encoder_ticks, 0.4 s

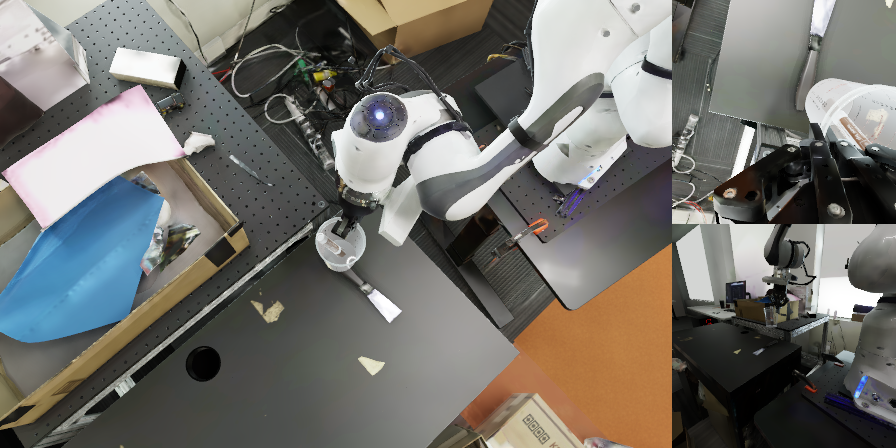R joints -27 1 15 -134 5 142 49, 524 -93 224, 11 6 -99, 90 41 12, 5. Camera 702 112 1131, -16 -23 -96, -83 55 0
1746,2062,2220,522,2107,3658,2603,5

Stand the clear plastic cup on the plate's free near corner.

1717,2136,2183,617,2079,3624,2549,0
